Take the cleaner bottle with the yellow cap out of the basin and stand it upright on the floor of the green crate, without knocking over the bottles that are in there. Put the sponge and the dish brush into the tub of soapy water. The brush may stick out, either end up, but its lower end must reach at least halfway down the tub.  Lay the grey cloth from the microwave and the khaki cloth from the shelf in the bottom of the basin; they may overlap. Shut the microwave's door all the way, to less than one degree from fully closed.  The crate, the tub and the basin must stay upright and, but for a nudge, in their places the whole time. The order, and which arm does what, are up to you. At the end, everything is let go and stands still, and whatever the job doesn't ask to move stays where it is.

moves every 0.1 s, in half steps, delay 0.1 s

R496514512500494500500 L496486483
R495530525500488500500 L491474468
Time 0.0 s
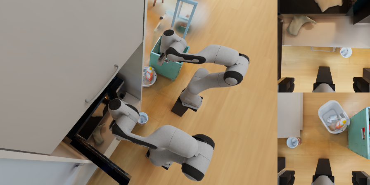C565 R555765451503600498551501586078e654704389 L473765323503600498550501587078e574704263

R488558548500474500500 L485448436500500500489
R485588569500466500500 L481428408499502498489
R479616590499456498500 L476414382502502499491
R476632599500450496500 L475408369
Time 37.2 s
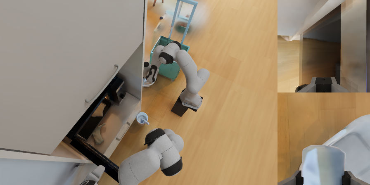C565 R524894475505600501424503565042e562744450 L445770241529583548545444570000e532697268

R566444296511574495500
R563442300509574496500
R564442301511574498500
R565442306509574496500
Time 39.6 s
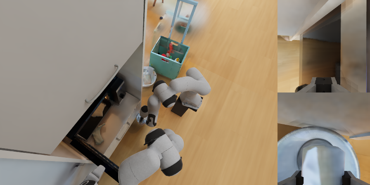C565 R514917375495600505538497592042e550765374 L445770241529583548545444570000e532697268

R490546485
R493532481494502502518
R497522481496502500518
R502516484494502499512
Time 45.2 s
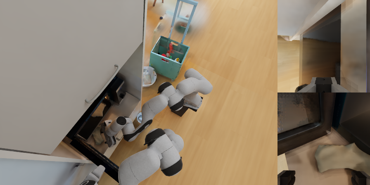C565 R433823303444578473456500590076e560753364 L445770241529583548545444570000e532697268

R504500500
hold
hold
R502498503
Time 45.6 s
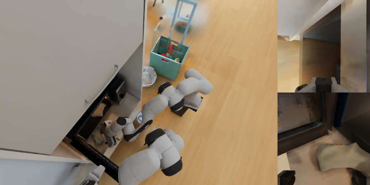C565 R433823302445579473456500590076e560753364 L445770241529583548545444570000e532697268

R502498503
R500498504
R502498503
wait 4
R500502504
hold
R503498519503508498500
R504496536508516497500
R507492562513528494495
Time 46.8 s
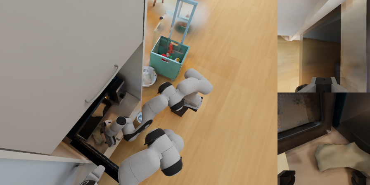C565 R433823305445580475458499591076e561751363 L445770241529583548545444570000e532697268

R511488579516540492495
R516484592518546491495
R518482598521550491500
R519486595522548493495
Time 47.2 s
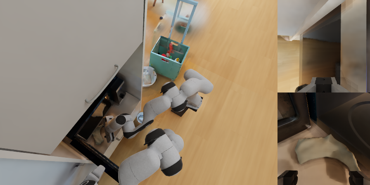C565 R433821319446584494477492597070e565747360 L445770241529583548545444570000e532697268

R517488589521544496495
R515494567518534498496
R512498547513526499500
R508502523510516501500
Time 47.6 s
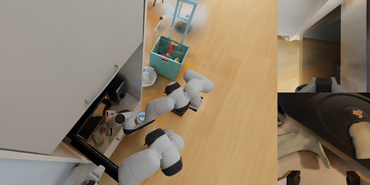C565 R435819331450586511496485599057e568744358 L445770241529583548545444570000e532697268

R504502507508510502500
R503502498507504503500
R503502493505502504500
R503502493505502504500
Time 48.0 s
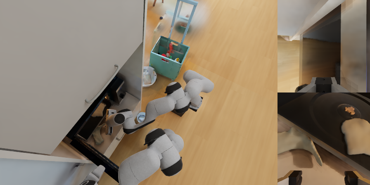C565 R435819333451586513499484599058e569744357 L445770241529583548545444570000e532697268

R503502493505502504500
R502502492
R501502494
hold
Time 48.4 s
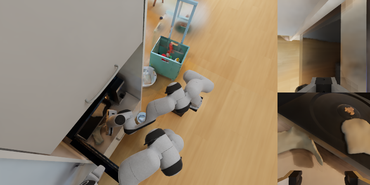C565 R436819332450585515500482598058e569744357 L445770241529583548545444570000e532697268

hold
R497500502
R496500500
R496500500
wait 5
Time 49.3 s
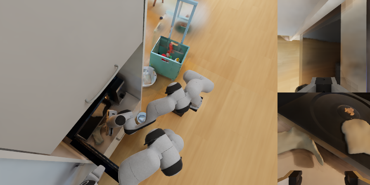C565 R436819332450585516500482598058e569744357 L445770241529583548545444570000e532697268

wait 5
R487516499500500500491
R477528498500500500491
R465542497500500500485
R454550492498500501493
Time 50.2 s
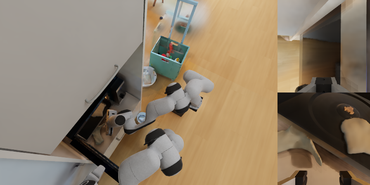C565 R435821334450585517500481598042e568746357 L445770241529583548545444570000e532697268

R456548490498500501495
R461544487498500501506
R468540487
R473536484
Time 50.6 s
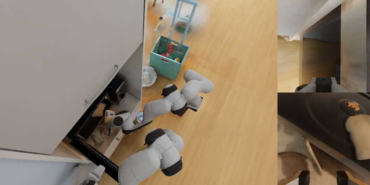C565 R430829334449584518501480598036e564753358 L445770241529583548545444570000e532697268

R476530485
R480528487
R482518488
R488508489
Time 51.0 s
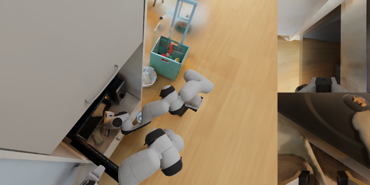C565 R428833334449584518500480598036e561758359 L445770241529583548545444570000e532697268

R491502487496500498463
R494498487495500496463
R496498486495500496480
R497498488495500496500
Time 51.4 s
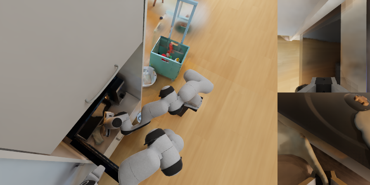C565 R427834334448584517500480598000e561760359 L445770241529583548545444570000e532697268

R496500491
R498500494
R498502497
hold
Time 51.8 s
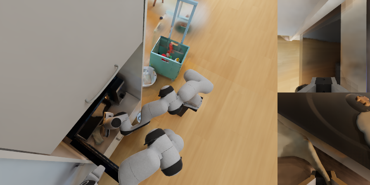C565 R427833333449585516501481598000e560760360 L445770241529583548545444570000e532697268

hold
hold
hold
hold
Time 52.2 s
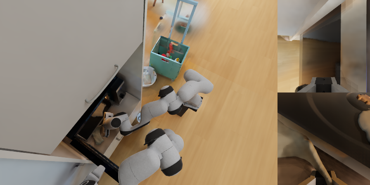C565 R426834332450585516501482598000e560761360 L445770241529583548545444570000e532697268

hold
R515482497498496501514
R528466492497494502509
R541448483493490504517
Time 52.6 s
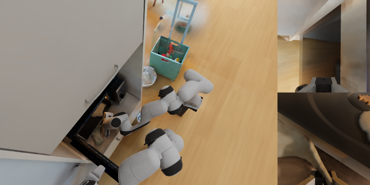C565 R426833332449585515499482598012e561759360 L445770241529583548545444570000e532697268

R559434476490488507506
R558444458487480506500
R553458442485472507500
R537480421485464510495
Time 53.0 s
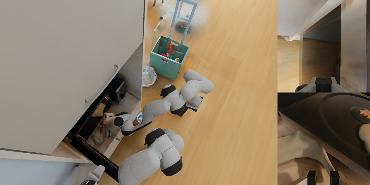C565 R430824325444582505490487599018e563753359 L445770241529583548545444570000e532697268

R520496409484460513495
R501512409484462513500
R487518413487464513500
R469524422487470513500
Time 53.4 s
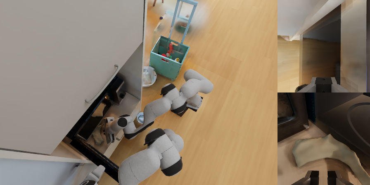C565 R432824311441579487470493595012e562753360 L445770241529583548545444570000e532697268

R457532430490476514500
R456536443491482513500
R460536452493486512500
R473526462495492508500
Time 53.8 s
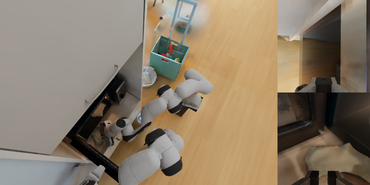C565 R427828303439576478461496592012e558763362 L445770241529583548545444570000e532697268

R484514472496494505500
R496504479
R501498483
R503496486
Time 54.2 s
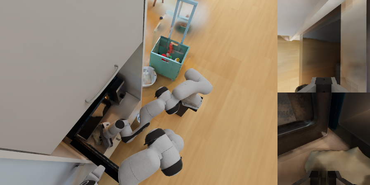C565 R424830301438574476460496592012e556770363 L445770241529583548545444570000e532697268

R504498488
R503502491
R504504495
R502504499
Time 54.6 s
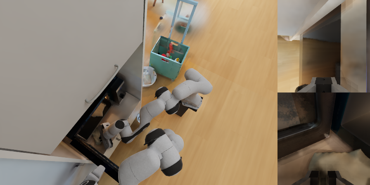C565 R425830300438575475459497591012e556770363 L445770241529583548545444570000e532697268

hold
hold
hold
hold
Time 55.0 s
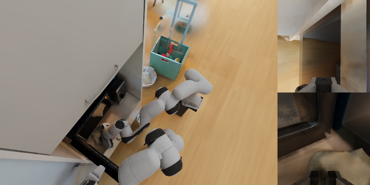C565 R425830300438575475459497591012e556771363 L445770241529583548545444570000e532697268

hold
R497508499
R494518499
R493524497
R492526498
R493522497
R494514499
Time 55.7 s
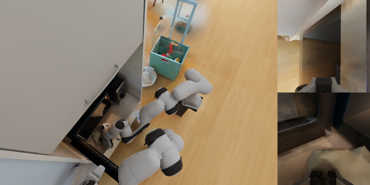C565 R424834300438574475459496591012e555774364 L445770241529583548545444570000e532697268

R496508498
R499506498
R499506498
R501506497
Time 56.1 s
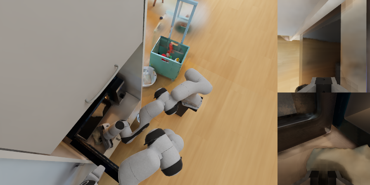C565 R424835300438574475458496591012e555777364 L445770241529583548545444570000e532697268

R501508497
R502510499
R502510499
R502512499
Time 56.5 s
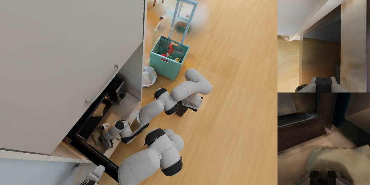C565 R424835300438574474458496591012e555777364 L445770241529583548545444570000e532697268

R516512502502502496500
R529514505503502493500
R541516509503500491500
R555516515504500488500
R563516521505500485500
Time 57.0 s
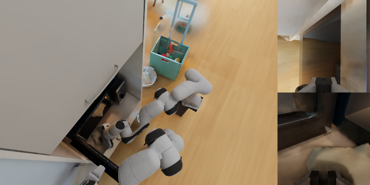C565 R425836300438574474458497591012e555774364 L445770241529583548545444570000e532697268

R570512527505500482500
R570510535505500482500
R570510543505498482500
R570510550505498482500
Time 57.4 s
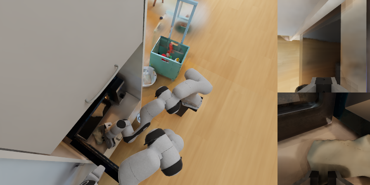C565 R430837303443578475457497590012e556765364 L445770241529583548545444570000e532697268

R568510554504500481500
R564510554504500481500
R561510551502500482500
R551512538503500486500
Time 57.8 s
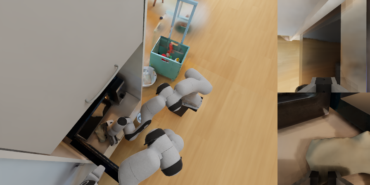C565 R435837308448582476456498590012e558756365 L445770241529583548545444570000e532697268

R542512528501502490500
R538492518500508493507
R536474515500516493507
R538456511498526494517
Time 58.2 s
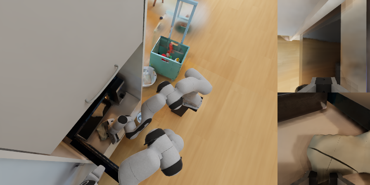C565 R438837310450583476456499590018e559752365 L445770241529583548545444570000e532697268

R541440512500536493514
R544442510502544492520
R546448508501550490513
R544456510499552491521
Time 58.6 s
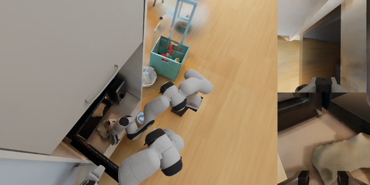C565 R441829309448584485472499596046e564748360 L445770241529583548545444570000e532697268

R541462512499552491514
R536466515499552491521
R531466518500552493512
R525472520500544496512
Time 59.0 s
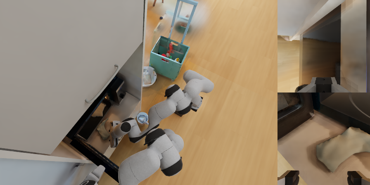C565 R445825307449586498494499600073e571746354 L445770241529583548545444570000e532697268

R519476519498536497505
R512486518499526498500
R507492519499518498500
R503494519500514500500
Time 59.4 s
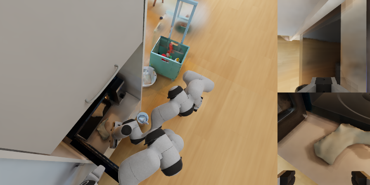C565 R447822307450587503505499600077e574745352 L445770241529583548545444570000e532697268

R503496519500512500500
R500500500500500500500
hold
hold
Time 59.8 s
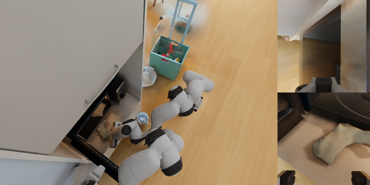C565 R447822307451587503506499600077e574745352 L445770241529583548545444570000e532697268

hold
hold
hold
hold
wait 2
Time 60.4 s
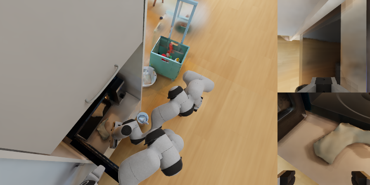C565 R447822307451587503505499600077e574745352 L445770241529583548545444570000e532697268

hold
hold
hold
hold
